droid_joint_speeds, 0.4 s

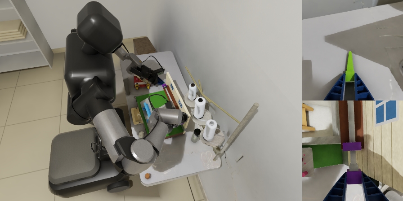R joints -42 -81 55 -122 126 -45 58, 404 -213 168, 45 28 -85, 88 4 48, 22. L joints -17 54 -56 -94 -27 24 4, 427 237 14, 77 -20 -61, -27 -96 -1, 14. Camera 115 -677 1085, 14 58 -80, 97 -23 0

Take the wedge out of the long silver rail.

[0.02, -0.06, 0.00, 0.03, -0.07, 0.07, -0.08, 1.00, -0.02, 0.01, -0.02, 0.00, 0.04, 0.00, 0.01, 0.76]
